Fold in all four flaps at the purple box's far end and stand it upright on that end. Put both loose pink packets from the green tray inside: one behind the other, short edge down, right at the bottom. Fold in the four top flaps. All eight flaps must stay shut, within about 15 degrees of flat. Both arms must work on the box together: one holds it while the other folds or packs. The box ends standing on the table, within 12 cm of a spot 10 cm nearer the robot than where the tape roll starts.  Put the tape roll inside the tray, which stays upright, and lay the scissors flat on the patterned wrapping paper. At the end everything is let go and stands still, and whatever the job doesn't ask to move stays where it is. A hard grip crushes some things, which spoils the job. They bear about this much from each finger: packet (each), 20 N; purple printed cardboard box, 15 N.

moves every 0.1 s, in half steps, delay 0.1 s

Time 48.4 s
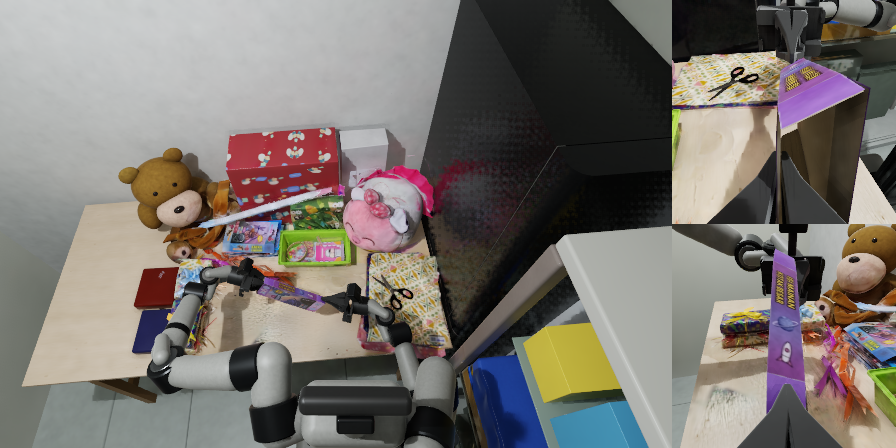C557 R481780360402500519519500598000e557786264 L446777370595526482482500402002e401727298

R479516508
R483512506
R489504504
R495500504
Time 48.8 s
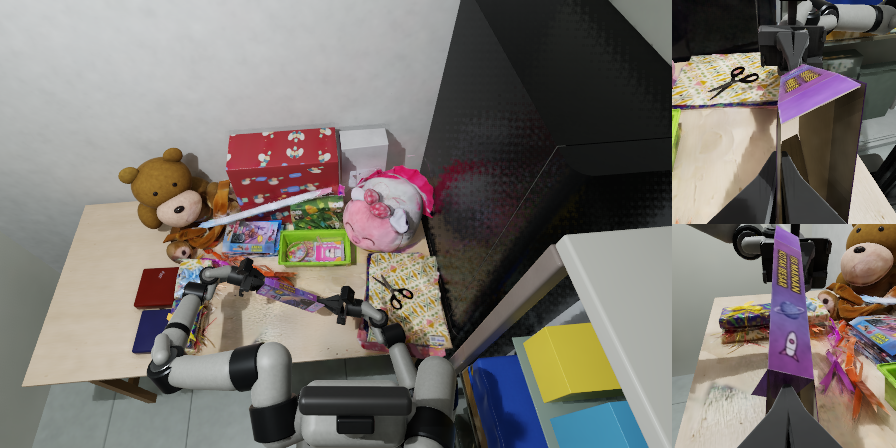C557 R477785360402500518518501598000e556786265 L446777370595526483482500402002e401727298

R522518501
R545536494
R550542492
R515550490
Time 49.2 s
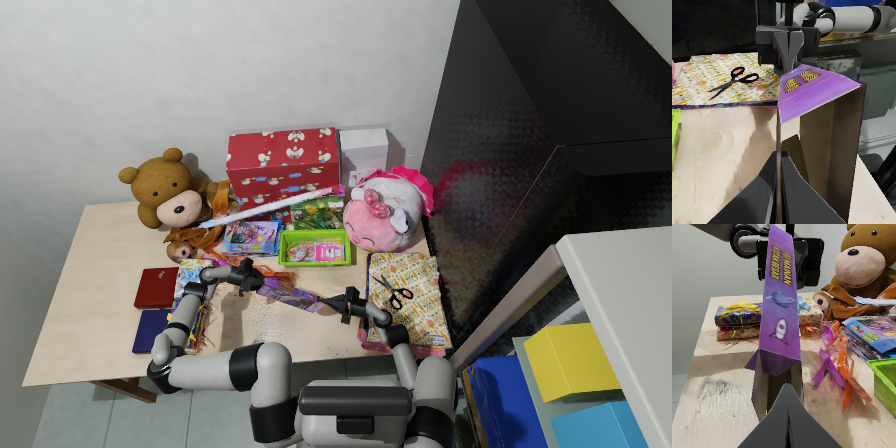C557 R482787361402499519519499598000e556786265 L446777370595526483482500402002e401727298

R490546495
R477556502
R467560504
R472554506
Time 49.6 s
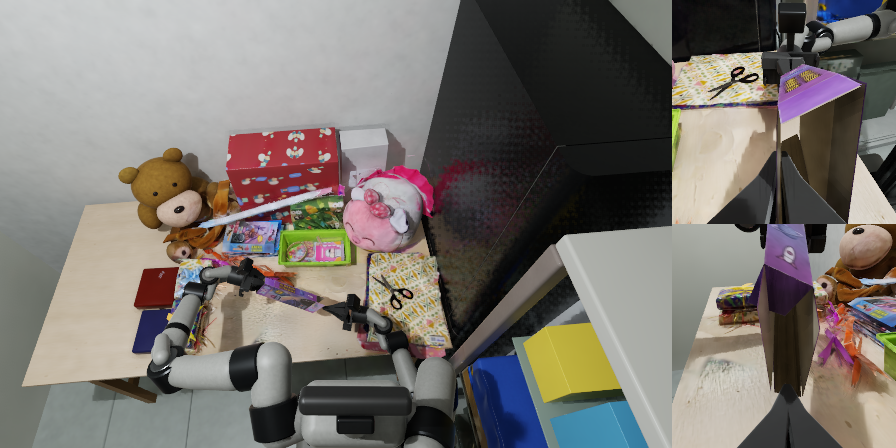C557 R481799360402500519519500598000e555787264 L446777370595526483482500402002e401727298

R473550508
R469554509
R470554507
R463514510
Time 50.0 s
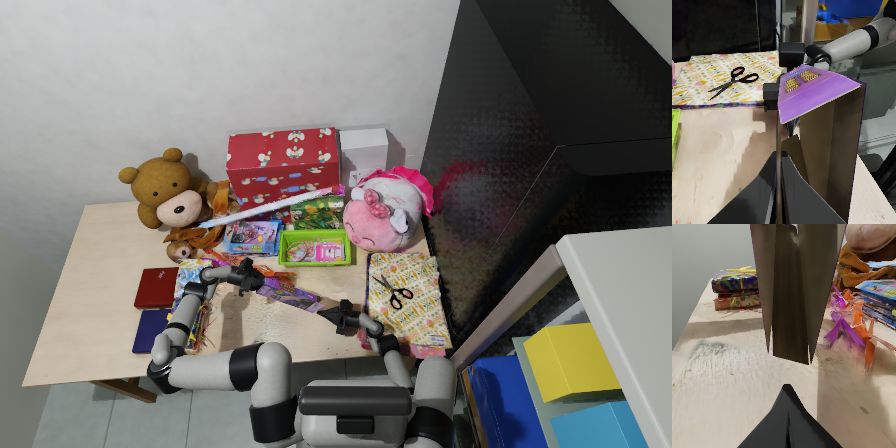C557 R475811361402500518518501598000e550787268 L446777370595526483482500402002e401727298

R452476514
R473444512
R505436507
R512442504
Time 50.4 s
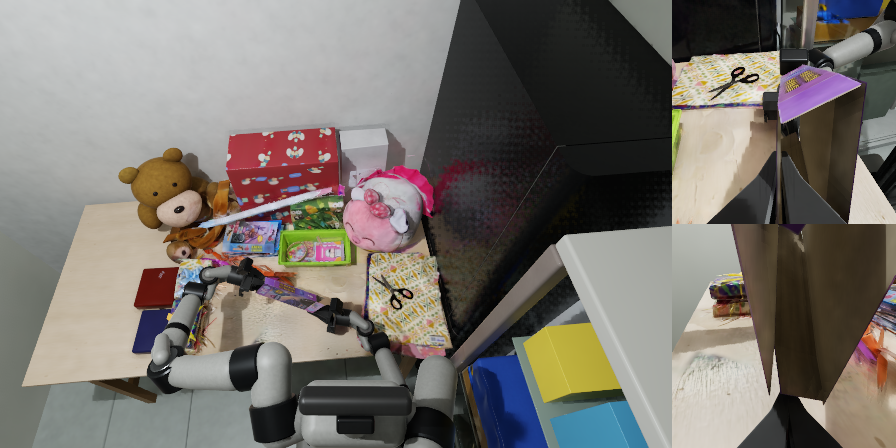C557 R469806362402499518518500598000e548788270 L446776370595526483482500402002e401727298

R506464498
R501478497
R497480497
R497488499
